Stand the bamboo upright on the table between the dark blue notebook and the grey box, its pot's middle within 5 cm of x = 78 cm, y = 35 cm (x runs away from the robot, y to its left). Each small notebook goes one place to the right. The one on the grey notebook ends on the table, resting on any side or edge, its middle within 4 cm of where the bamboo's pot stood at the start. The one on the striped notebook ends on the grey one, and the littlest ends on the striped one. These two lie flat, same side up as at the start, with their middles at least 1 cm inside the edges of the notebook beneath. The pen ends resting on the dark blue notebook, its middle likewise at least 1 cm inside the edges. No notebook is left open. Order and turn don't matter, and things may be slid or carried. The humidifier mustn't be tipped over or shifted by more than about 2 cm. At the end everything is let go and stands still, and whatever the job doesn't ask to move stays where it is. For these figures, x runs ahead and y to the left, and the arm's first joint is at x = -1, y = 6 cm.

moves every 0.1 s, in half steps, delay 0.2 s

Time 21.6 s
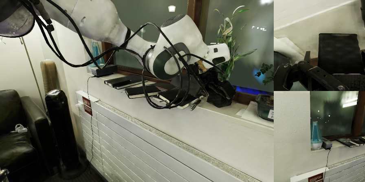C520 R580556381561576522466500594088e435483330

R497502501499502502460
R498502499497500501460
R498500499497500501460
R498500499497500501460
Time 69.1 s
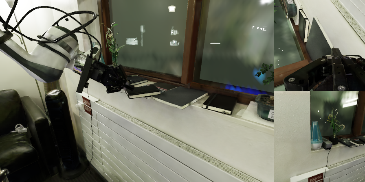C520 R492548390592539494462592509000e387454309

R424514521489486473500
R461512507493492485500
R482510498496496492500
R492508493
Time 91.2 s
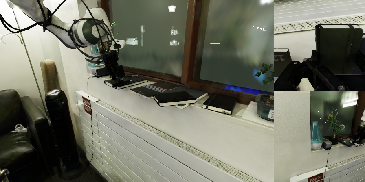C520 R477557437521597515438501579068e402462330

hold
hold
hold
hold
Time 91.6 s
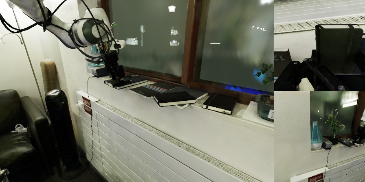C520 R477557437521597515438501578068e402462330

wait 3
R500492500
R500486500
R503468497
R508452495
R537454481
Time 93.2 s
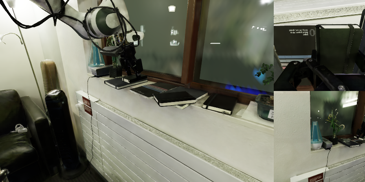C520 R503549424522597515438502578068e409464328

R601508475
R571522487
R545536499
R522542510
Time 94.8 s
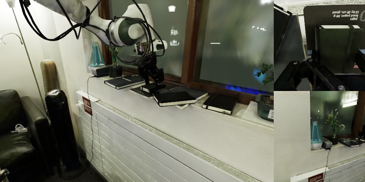C520 R521558418520597515438501578068e419471332

R499504502
hold
hold
hold
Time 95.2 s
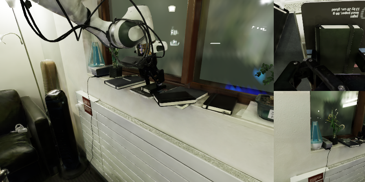C520 R521559419520597516438500579068e419471332

hold
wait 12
R498498499500498500515
R498498499500498500515
R498498499500498500515
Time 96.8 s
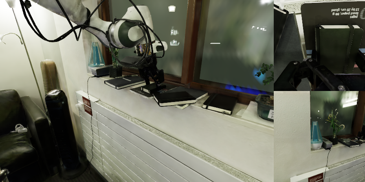C520 R521559419520597516438500579068e419471332

R500498500500500500508
R500488500
R498482499
R493462495
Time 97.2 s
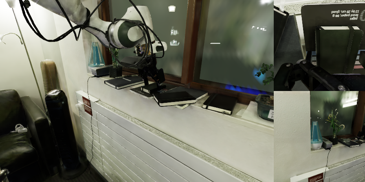C520 R521559418520597516438500579083e418470332

R488444491
R477428481
R468418471
R451414453
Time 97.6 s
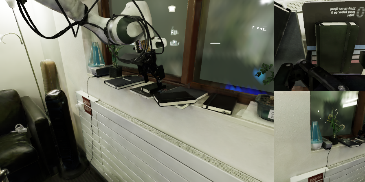C520 R520553418521596517438500578083e416468330

R438414435
R429420425
R427424418
R438442431
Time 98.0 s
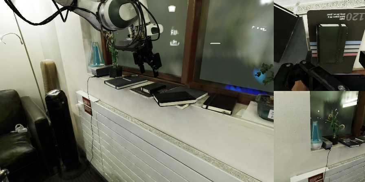C520 R514539412521596517438500579083e409463324

R452460444
R471482464
R487496478
R497504486
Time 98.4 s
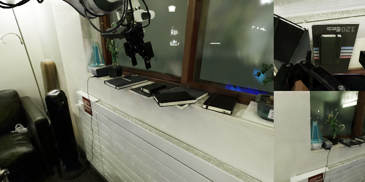C520 R506531404521596517438500579083e401458317

R503504492
R506500494
R506498496
R506498496
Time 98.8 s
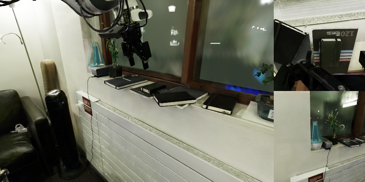C520 R504532403520597516438500579083e399457315

R505498498
R504496499
R504496501
R505496504
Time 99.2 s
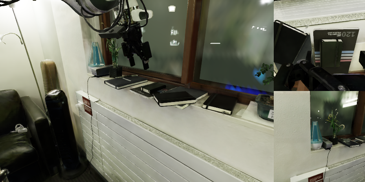C520 R505532402520597516438500579083e399457315

R505498504
R503500503
R503502503
R503504503
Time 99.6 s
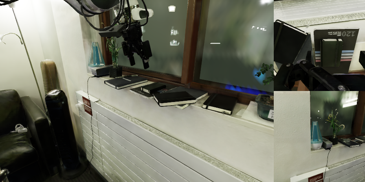C520 R505531402520597516438500579083e399457315

R503504503
R503504503
hold
hold
hold
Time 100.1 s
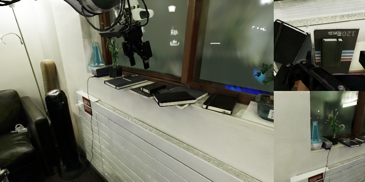C520 R505531402520597516438500579083e400457316

hold
hold
hold
hold
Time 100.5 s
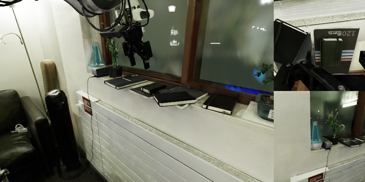C520 R505531403520597516438500579083e400457316

hold
hold
hold
hold
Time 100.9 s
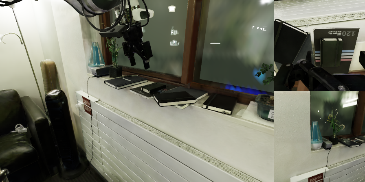C520 R505531403520597516438500579083e400457316

hold
hold
hold
hold
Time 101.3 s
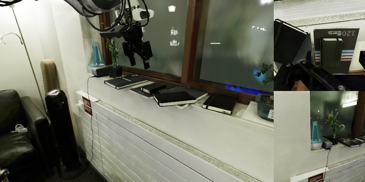C520 R505531403520597516438500579083e400457316

done
